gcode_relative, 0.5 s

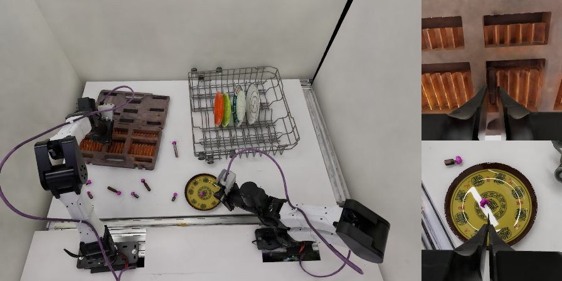R 165 -81 64, 54 74 -41, 81 -59 0, 2. L 444 345 45, 39 -9 -92, -21 -98 1, 15. Camera -166 -9 984, 52 -7 -85, -10 -99 2

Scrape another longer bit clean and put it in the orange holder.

T1 G91 G1 X0.0 Y0.0 Z0.0 A0.0 B0.0 C0.0 S0.0
T2 G91 G1 X-64.7 Y-47.0 Z33.1 A0.9 B1.2 C23.8 S14.1
